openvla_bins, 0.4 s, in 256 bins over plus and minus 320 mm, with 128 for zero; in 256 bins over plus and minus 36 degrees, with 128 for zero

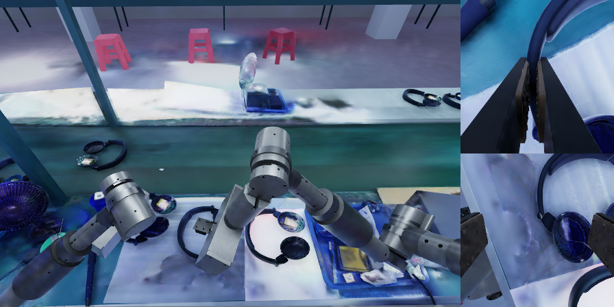R -50 216 510, -35 60 72, 33 -65 69, 77. L -297 225 599, -34 58 74, 40 -62 67, 4. Base. Camera 623, 0 -74 -68

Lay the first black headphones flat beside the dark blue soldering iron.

128 128 128 128 128 128 254 129 136 119 128 121 122 0 128 128 128
